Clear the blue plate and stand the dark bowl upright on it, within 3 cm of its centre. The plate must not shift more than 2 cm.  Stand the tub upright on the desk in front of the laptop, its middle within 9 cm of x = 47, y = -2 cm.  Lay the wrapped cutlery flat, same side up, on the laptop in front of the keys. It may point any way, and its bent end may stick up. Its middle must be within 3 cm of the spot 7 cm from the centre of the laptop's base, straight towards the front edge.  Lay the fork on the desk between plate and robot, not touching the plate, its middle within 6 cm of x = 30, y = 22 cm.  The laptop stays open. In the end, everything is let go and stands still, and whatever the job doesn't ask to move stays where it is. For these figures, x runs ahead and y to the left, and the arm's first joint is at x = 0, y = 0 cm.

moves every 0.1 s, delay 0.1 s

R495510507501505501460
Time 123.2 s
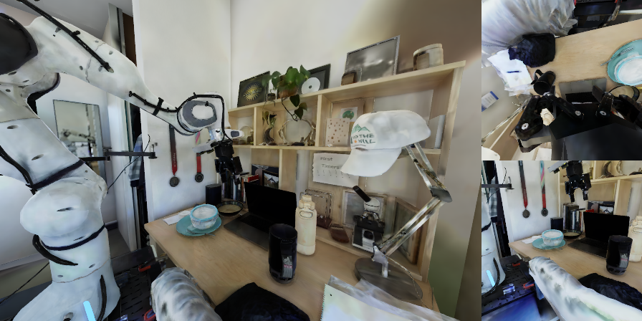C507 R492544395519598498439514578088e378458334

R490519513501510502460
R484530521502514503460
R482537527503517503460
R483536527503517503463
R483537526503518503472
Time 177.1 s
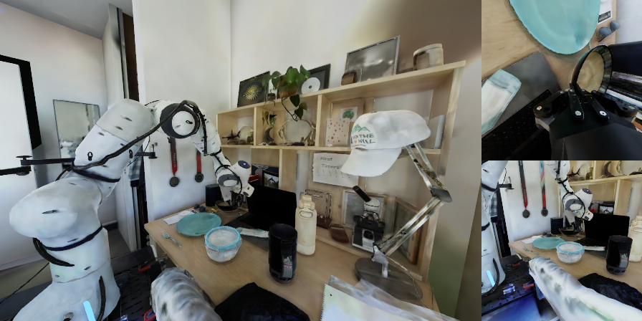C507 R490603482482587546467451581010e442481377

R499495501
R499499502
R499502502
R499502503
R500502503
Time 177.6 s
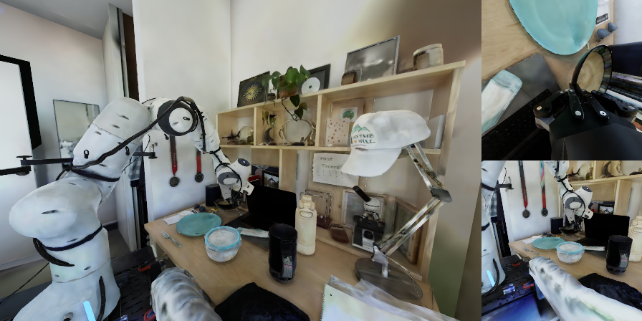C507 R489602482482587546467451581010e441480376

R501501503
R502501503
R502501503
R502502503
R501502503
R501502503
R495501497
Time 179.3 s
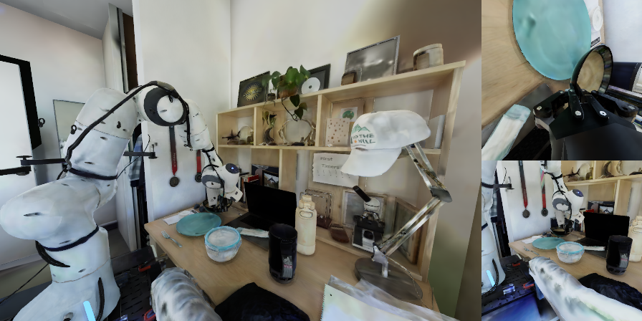C507 R470604470477583551472444578010e434472368

R467496461499499495491
R475496467498499495491
R475497465498499495491
R474497464498499495491
R470498462499499496491
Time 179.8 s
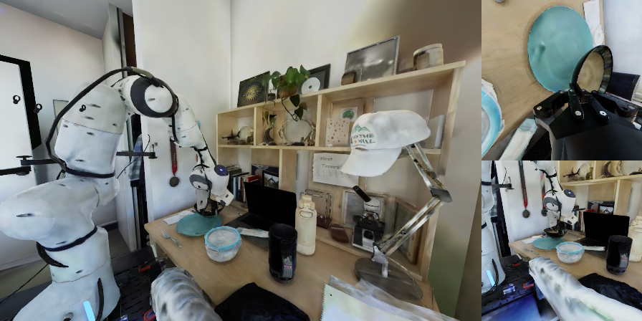C507 R458605460477583551472444578010e428467365

R479497469498499495491
R482502471498498495491
R486505475499499495491
R487507478499499496491
R491506481499499496491
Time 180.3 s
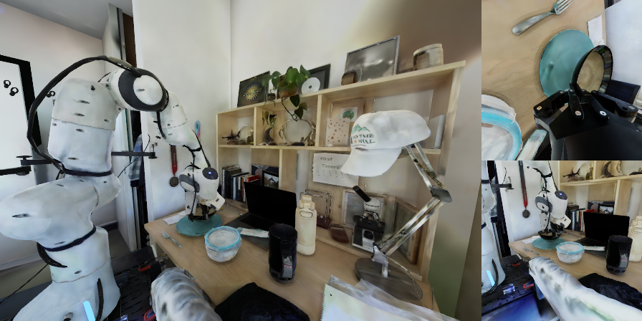C507 R448607452478583551472445578010e422464364

R495507486499498496491
R499507490500499496491
R501507493500499496491
R501508495500499497491
R501510496
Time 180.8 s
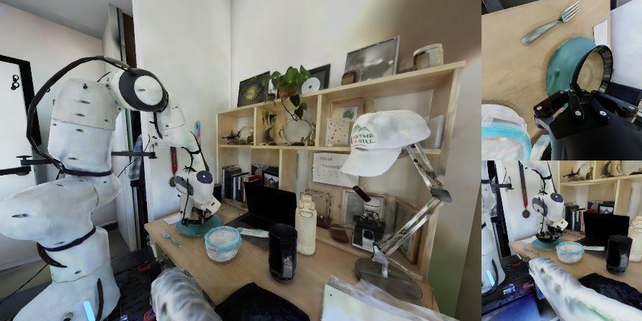C507 R446611448479584550471446579010e422464364

R501510497
R501510497
R501509499
R502505500
R503503501
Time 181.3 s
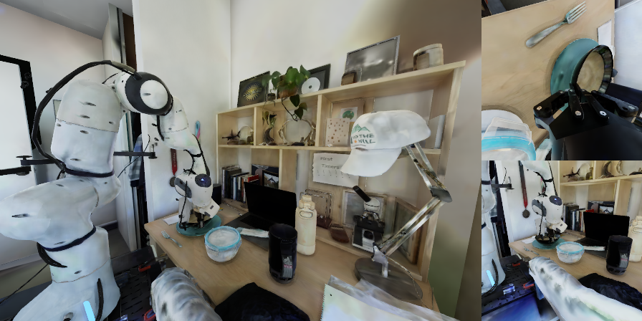C507 R445613447479584550471446579010e425465365

R503503501
R503503501
R503503501
R503503501
R503502501
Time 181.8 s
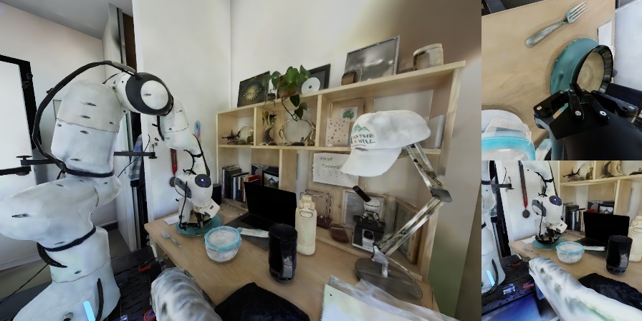C507 R445614447480584550469446578010e425466365

R503502500
R502502500
R502501500
hold
hold
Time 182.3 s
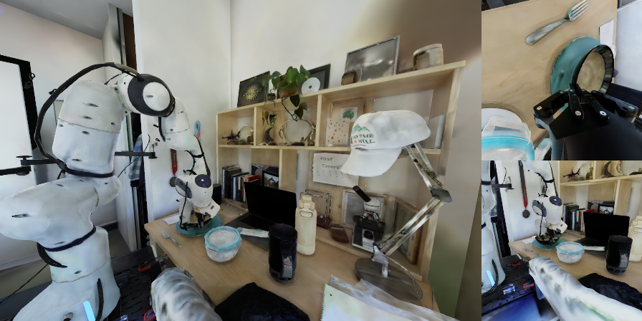C507 R445614448480584550469446578010e426466365

hold
R500500499500500500533
R500500499500500500533
R500500499500500500531
R499501498499500500522
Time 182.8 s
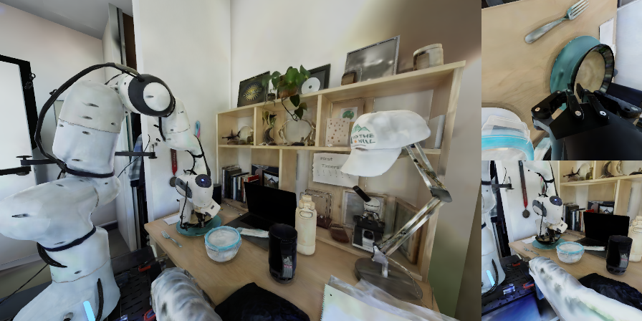C507 R446614448481584550469446578028e427466365

R498502497499500500514
R498502497499500500505
R498501497
R498501497
R498501497
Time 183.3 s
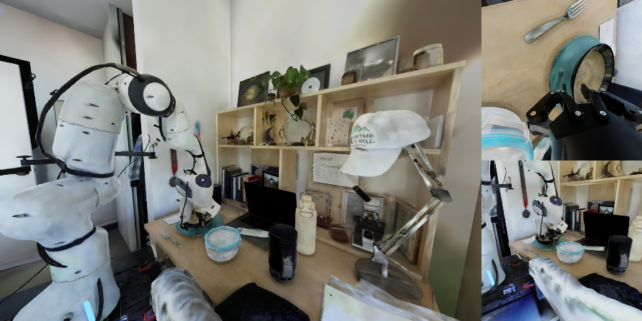C507 R446614448481584550469446578042e427466365

R498501497
R499501497
R499500498
hold
R502491495
R504483490
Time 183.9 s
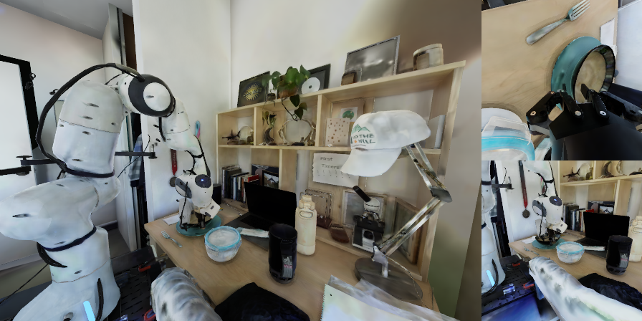C507 R446614447480584550469447579042e424465365

R507467487
R508453486
R509441491500498500540
R507435496499498500540
R502451495498498500540
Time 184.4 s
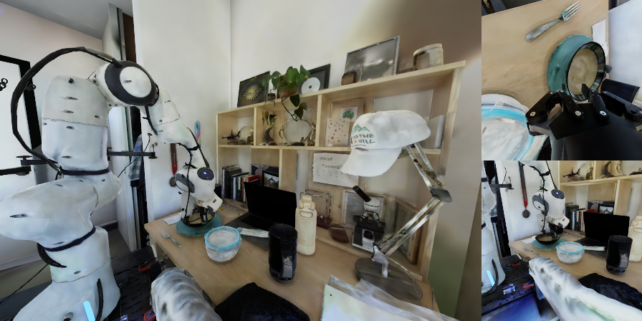C507 R450601448481584552469445578053e412461362

R498470492498499500535
R495487489498499501526
R494497490498498502517
R495500493498498503509
R496500495499498503500
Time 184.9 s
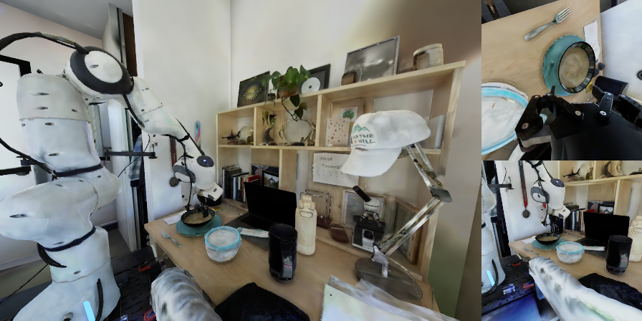C507 R450594447482584550469446578088e398458361

R498499496
R500498497
R501498498
hold
hold
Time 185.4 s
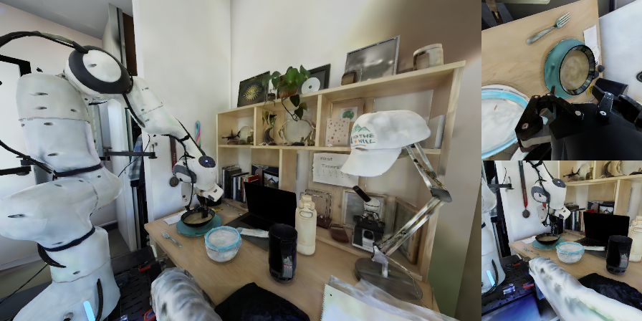C507 R449594446479584550469446578088e398458361

hold
hold
hold
hold
hold
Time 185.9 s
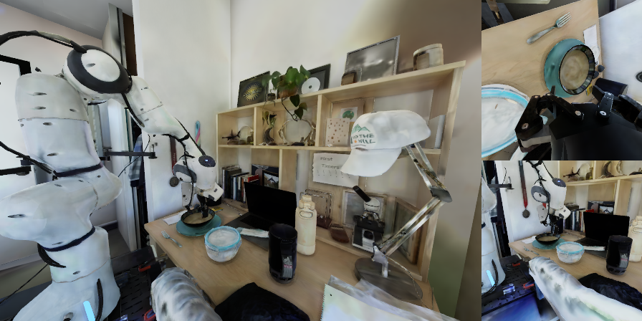C507 R450593446480584550469446578088e398458361

hold
hold
hold
hold
hold
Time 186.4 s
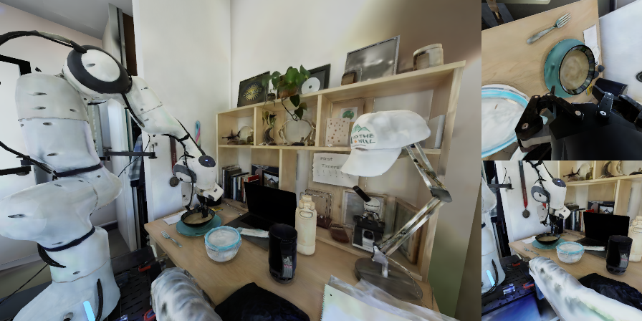C507 R449593446480584550469446578088e398458361

hold
hold
hold
hold
hold
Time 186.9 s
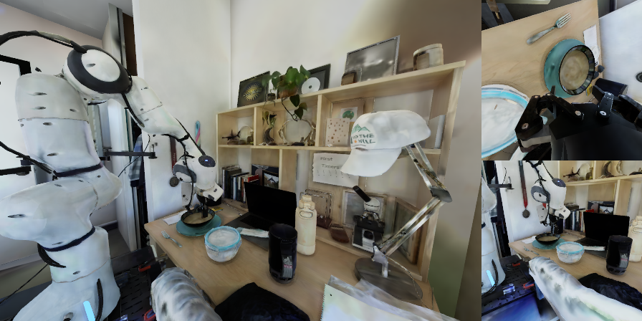C507 R449593446480584550469446578088e398458361

done
